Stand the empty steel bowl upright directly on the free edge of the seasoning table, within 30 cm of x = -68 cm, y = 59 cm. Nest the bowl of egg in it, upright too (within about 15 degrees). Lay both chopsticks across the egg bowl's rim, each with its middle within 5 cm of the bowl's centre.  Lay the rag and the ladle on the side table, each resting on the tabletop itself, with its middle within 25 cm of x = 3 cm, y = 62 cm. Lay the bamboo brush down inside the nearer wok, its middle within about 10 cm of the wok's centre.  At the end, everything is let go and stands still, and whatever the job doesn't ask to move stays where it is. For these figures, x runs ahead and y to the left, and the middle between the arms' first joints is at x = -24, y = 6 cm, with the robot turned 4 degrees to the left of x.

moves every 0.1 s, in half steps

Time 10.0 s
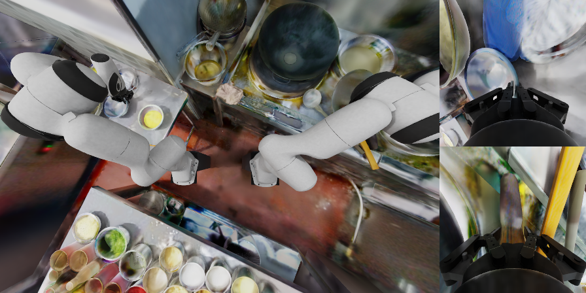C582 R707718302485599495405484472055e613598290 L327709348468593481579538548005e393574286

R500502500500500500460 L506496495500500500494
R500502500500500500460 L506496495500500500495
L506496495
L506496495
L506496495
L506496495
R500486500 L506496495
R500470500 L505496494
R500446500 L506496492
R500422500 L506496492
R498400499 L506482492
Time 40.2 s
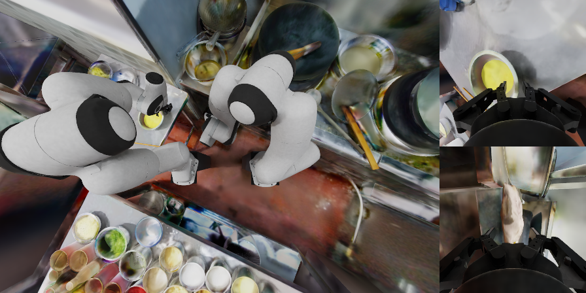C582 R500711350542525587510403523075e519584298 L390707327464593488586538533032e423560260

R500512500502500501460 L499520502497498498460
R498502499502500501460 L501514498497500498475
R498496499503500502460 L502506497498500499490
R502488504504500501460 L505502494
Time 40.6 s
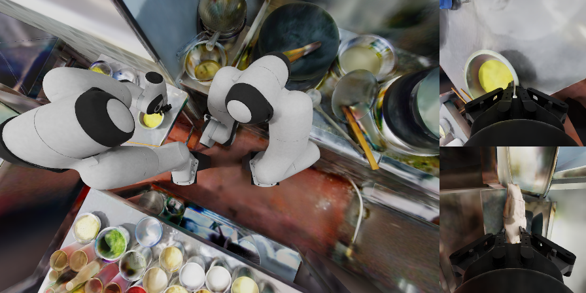C582 R499712349541524588510403522026e518586300 L389709328465593487586537534004e421560264

R506494509500502500472 L505502494
R510498510497502500477 L505502494
R510498510497502500477 L505502494
R510498510497502500478 L505502494
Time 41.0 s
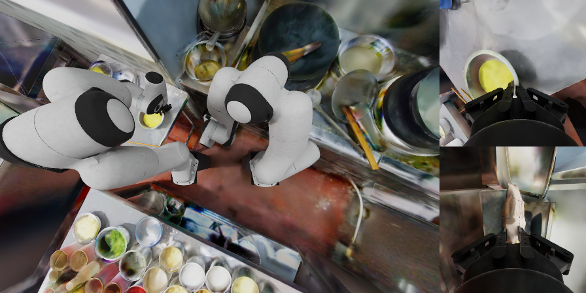C582 R499712349541523588510403521023e517586299 L389709328465593487586537534004e422560264

R510498510 L505502494
R510498510 L505502494
R510498510 L505502494
R510498510 L505502494
R510486510 L505490494
R510474510 L505476494
R512436517489502504490 L496436485
R516398522480502510490 L486396475
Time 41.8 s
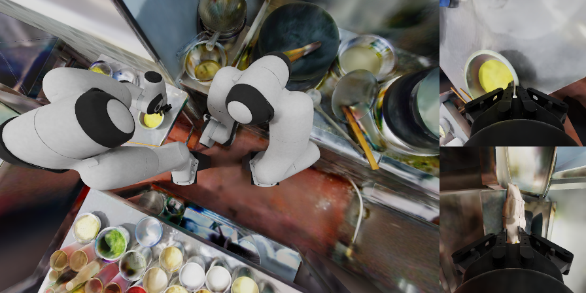C582 R499712349541527587512404524022e519584298 L390708327467593485587536533004e422560262

R518382529473502512490 L481386473
R523370532474500511490 L475382476505502506496
R528382526482498507490 L483404482508502506496
R527416501485498504490 L494430485506502505496
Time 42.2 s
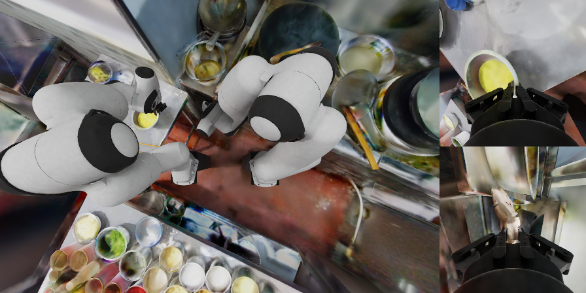C582 R499698358540540582519409535022e531570285 L386698324466593484587537533004e426559251

R521452478487498500490 L502452491505502504496
R514478465491498498490 L504462495
R509492464492498497490 L503466500
R507496468495498496490 L502464501
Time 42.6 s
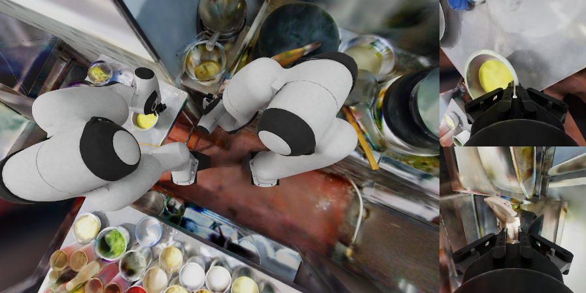C582 R501694357539543582521410538022e535566279 L387697323466593484587537533004e427559248

R508494473495498496490 L499464504
R506492475 L496466505506500502496
R507490478 L495472506506500502496
R506486485 L495482504
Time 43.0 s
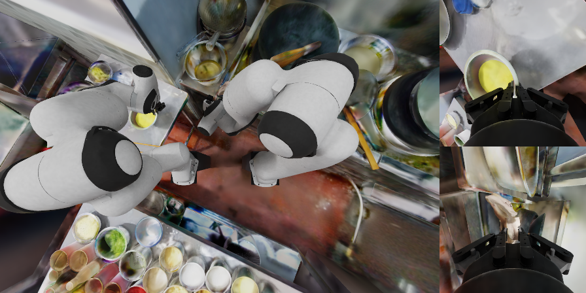C582 R501695355539545581519410540022e535566277 L386693323465593486587538533004e428559244

R505488494 L497494500
R503492500 L501502498
L501508498
L502508501
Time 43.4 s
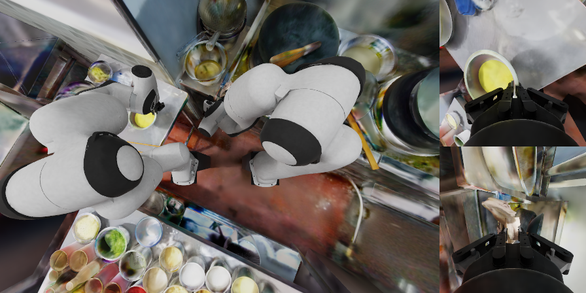C582 R502693354538544581519410540022e536565275 L386692323465593487586538533004e429560241

R499506502 L500506503
R497506500 L501504506
R497506500 L501504506
R497506500 L501504506
R497506500 L501504506
R497506500 L501504506
R497506500 L501504506
R497506500 L501504506
R470492503491502506490 L481496486500490500496
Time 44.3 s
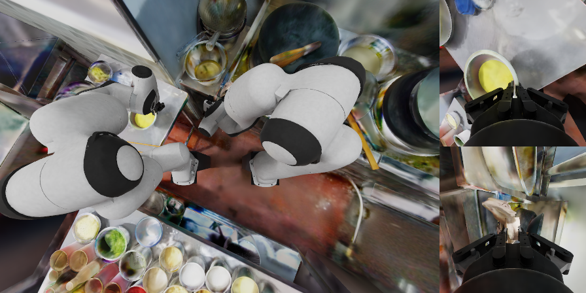C582 R502693354539544581519410540022e536564274 L386692322465593486586538533004e429560241

R445476506483502512490 L459488464500480500496
R426462509481500516490 L444480448500472500496
R414444515481498518490 L429472431499466502496
R412434516482498521490 L425462423500464503496
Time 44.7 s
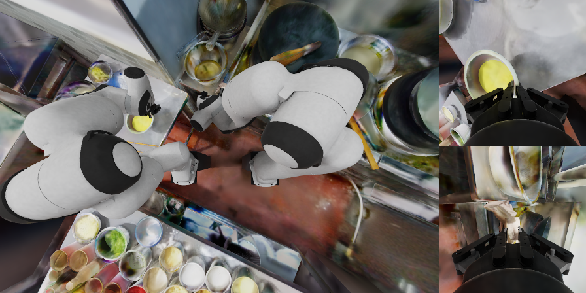C582 R491691354536557574526418550022e536564273 L380692317468593481583537543004e428560240

R415432513480498520490 L425454421502462504496
R434442511485498516490 L439456434502470504496
R438450509488498516490 L444458435502472504496
R440460507486498515490 L448460436502474504496
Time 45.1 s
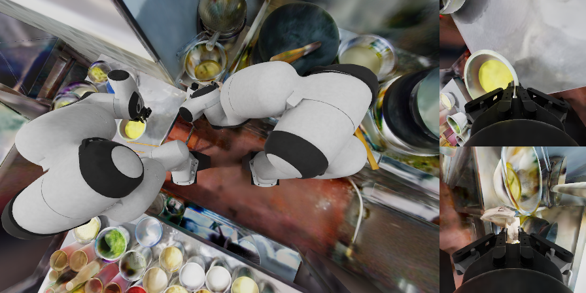C582 R480684355529567568534426558022e537563269 L371689309472593477575537556004e430561236

R434466505486498515490 L447462430502472504496
R427464507486496515490 L444462425502472504496
R422468507486496515490 L445462421501470506496
R420474507486496515490 L446462419499470504496
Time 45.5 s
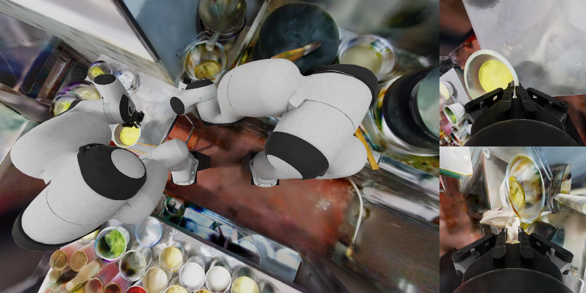C582 R469679355523574563539434564022e537563269 L365686300476593473566536566004e432561233

R415482506486498515490 L447462417499472504496
R412490506486498515490 L446464416498472506496
R408498506486498515490 L447466415498472506496
R404502508486496515490 L448466413498472506496
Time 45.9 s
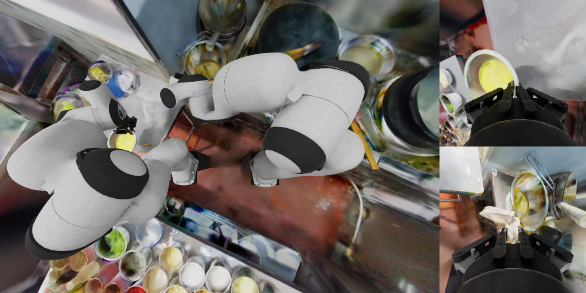C582 R458677355517579558543441568022e536564272 L359684290482594470555535576004e435562231

R404506505486496515490 L450468410497472508496e531516463
R403508502486496515490 L453468407497474508496
R397510500486496515490 L458472400496470509496
R393508499486496515490 L461474393497468510496
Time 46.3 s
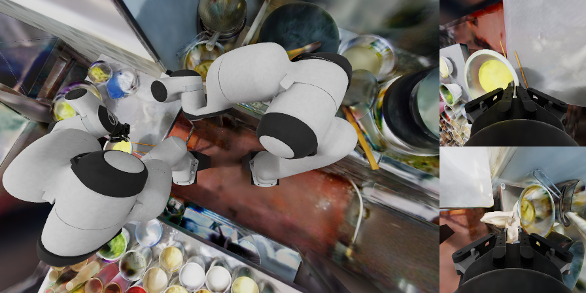C582 R446677355510584554546449572022e533567279 L353683279487594468544535583004e436563229

R386508499485494516490 L463476387497466510496
R404506500488496513490 L472478404496472509496
R409506501489496512490 L479480409496472509496
R413506502489496512490 L485482411496474509496
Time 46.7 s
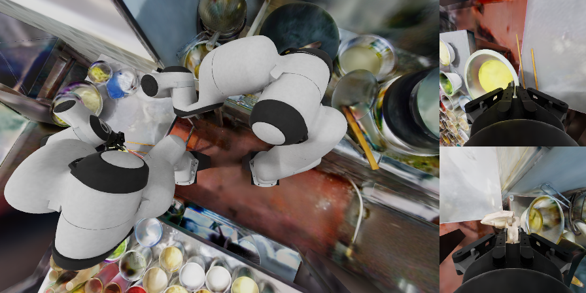C582 R433677355502587549549456576022e530571286 L349683267492594466531535588004e439564228

R410506500489496512490 L487482408496472509496
R404506500488494513490 L490484400496470509496
R402510501488494513490 L493484397494470508496
R401514505488494513490 L497486398494468508496
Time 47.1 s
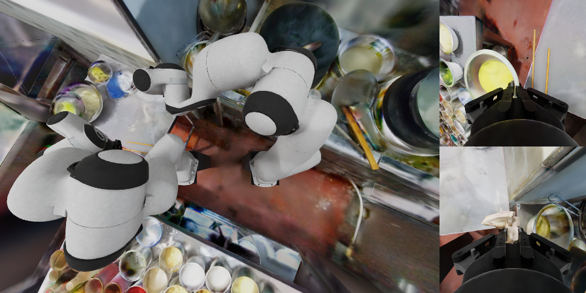C582 R421678355496590544550464579022e526575291 L348683255497594465518535592004e441564228

R403520509488494513490 L502486398494470508496
R403526512486494515490 L506488399494470508496
R407536520486494515490 L509488399494470508496
R411544525488494516490 L510488400494470508496
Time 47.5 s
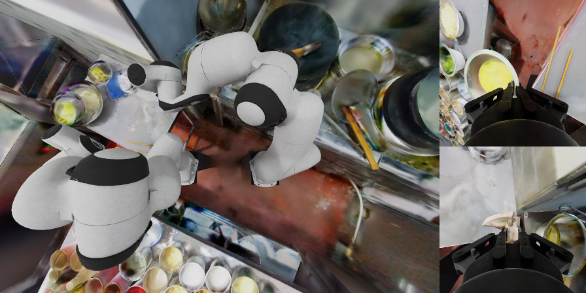C582 R409681357489592538550472582022e521582298 L349684243502593464504535593004e444565229

R415558526488494516490 L516490396494468508496
R418568526489492514490 L519492392494466508496e549520485
R419576524490492513490 L523492387494464508496e548520486
R431562518494494511490 L520490407494472508496
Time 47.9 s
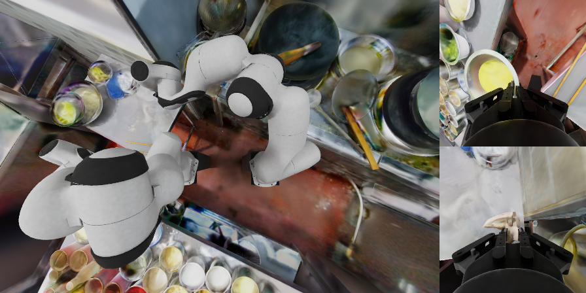C582 R400690359481593531550482585022e517591305 L351685229508593465489536593004e446565229

R440560503497496508490 L520488414495474506496
R450560487 L518488416492474507496
R458564473 L519488412492472507496
R459566464 L521490406492472507496
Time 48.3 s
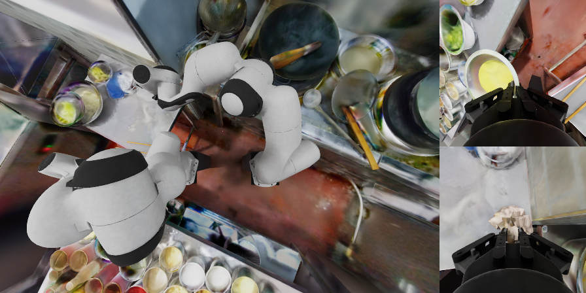C582 R394698358478593528549485586022e512598307 L354686219512594467476535591004e448566229

R467566465 L522492404492470504496
R473566467 L522494401492470504496
R480554480 L522496401490470503496
R486548485 L520498400490470503496
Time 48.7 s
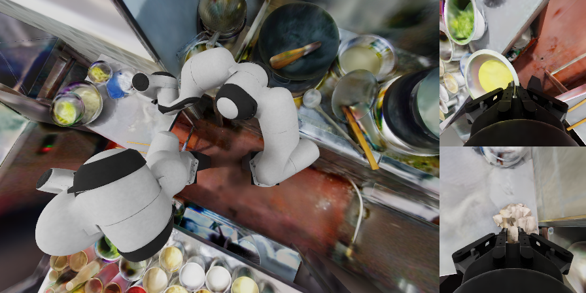C582 R391701355478593530548483586022e509599306 L357686208515594470463534586004e450566229

R490546487 L520500400490470500496
R490546487 L519502399488470499496
R491546486499502502540 L517504398488472499496
R491546486499502502540 L516506396488472499496
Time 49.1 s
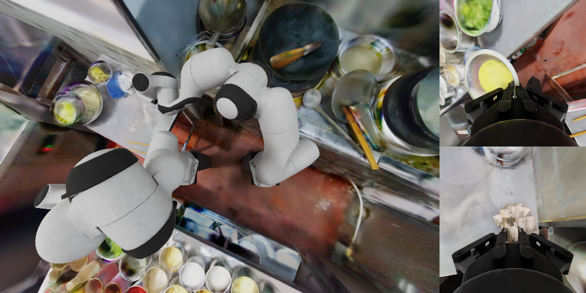C582 R391701354478593530548483586027e509600306 L360687197520594473450533580004e449566230

R492546487499502502540 L516508396488472499496
R493542490500502500538 L517508395488472499496
R491520498502500501526 L518508396488470499496
R491494506504500501515 L520508397490470497496
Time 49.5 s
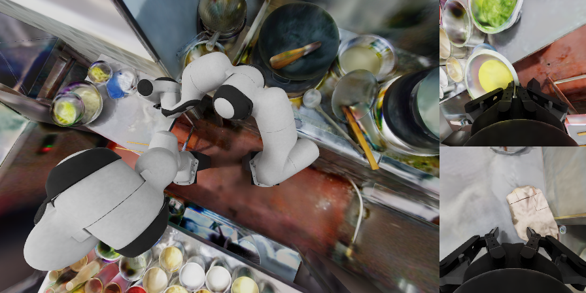C582 R391710351478594528548485586069e507603307 L363688184524594475440534572004e444564231

R492476511506500502500 L519508399490470497496
R496472512 L519510402492470497496
R502480507 L518510406494468498496
R507488500 L520510407494468498496
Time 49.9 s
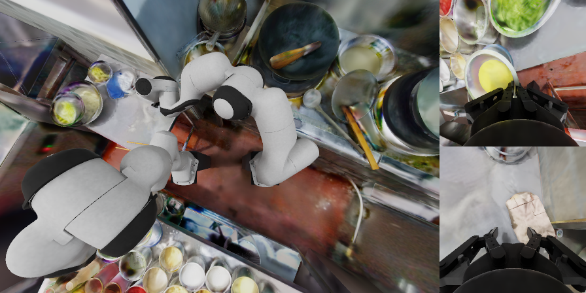C582 R389707353477593530548485586070e507604307 L366689172527594478429535562004e436562231

R514482495 L518508413495474496496
R518472493 L515508421494478495496
R524448488 L509504444495486494496
R529430485 L503502462495494494496
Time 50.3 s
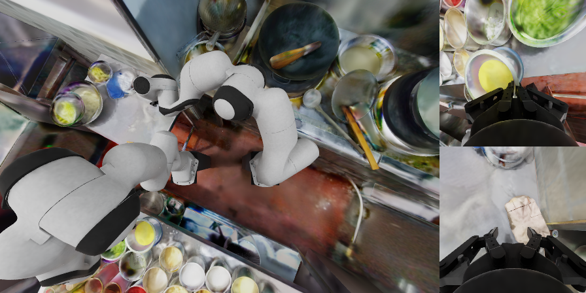C582 R388702354476592532548483586070e508601305 L369690163530593480422536552004e428561232

R533424480 L500502480
R534434478495502496500 L498502489
R537448478492500497500 L499502492
R536462479491498496500 L502500491
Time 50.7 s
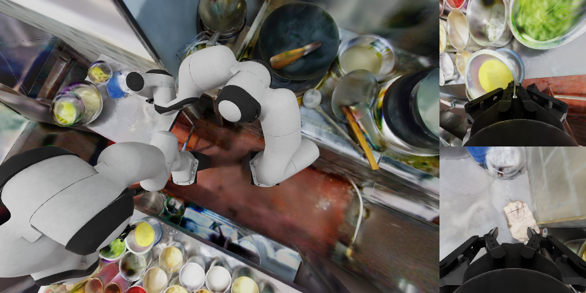C582 R390691354476591534550481585070e511595303 L368690162531593479423537552004e425561233

R533474480491498496500 L502500491
R530480480491496496500 L502500491
R524490481491496496500 L501500496
R523492480491494496500
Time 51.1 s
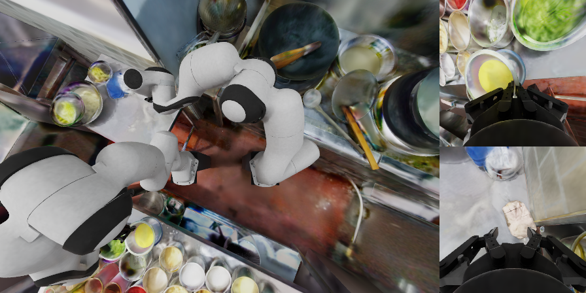C582 R391687353477591534551482584070e513592302 L369690160531593479423538552004e424561233

R522492481491494496500
R522488481491494496500
R523486482491494496500
R523486482492494494500
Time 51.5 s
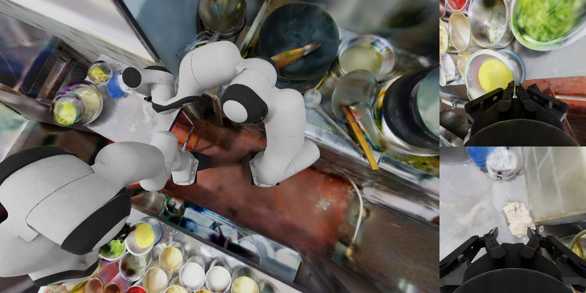C582 R392685353477591534551482584070e513590301 L368690161532592478423538552004e424561233

R522492484494494495500
R520498483494494495500
R519504482492494497500
R518506483491494496500
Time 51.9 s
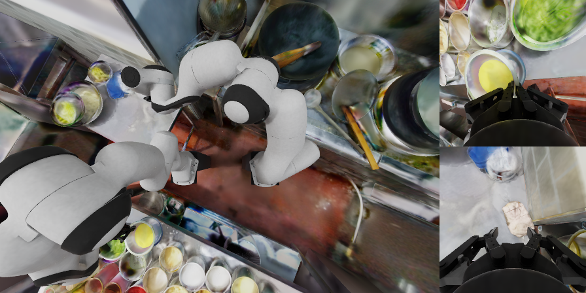C582 R392683353477591534551481584070e514589301 L368690161532592478423538552004e424561233

R518508483491494496500
R516506485491494496500
R516504489492496497500
R510502493
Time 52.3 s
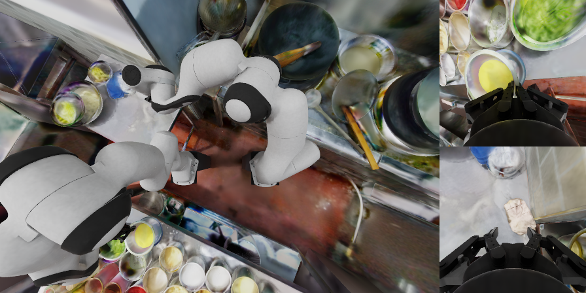C582 R394684351478593531549484586070e515589301 L368690161532592478423538552004e424561233

R506500495
hold
hold
hold
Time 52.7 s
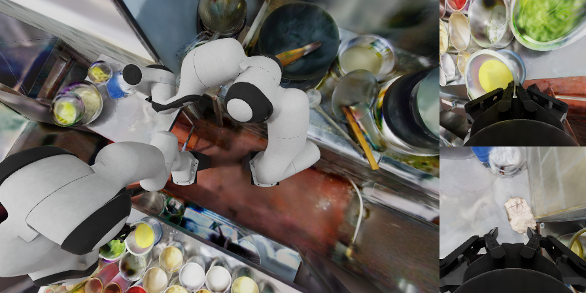C582 R395684350478593530549484586070e516588301 L368690161532592478423538552004e424561233

hold
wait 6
R524486501 L499522492
R551472499498504499500 L499544482
R571464499 L499560474
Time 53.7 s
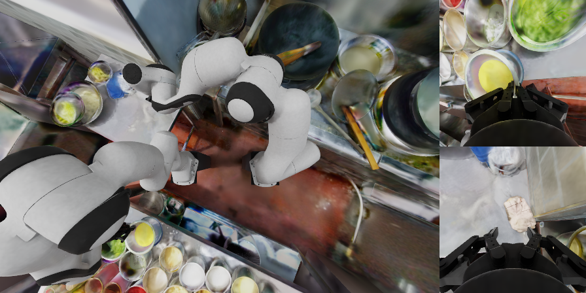C582 R397683350479593529550485585070e517587300 L367692160528594481422534552004e421561233

R585458497498504499500 L505568474496502495496
R589458492 L508568476493502490496
R588462486498502499500 L508558483491502488496
R586466485497502500500 L507548488493502490496
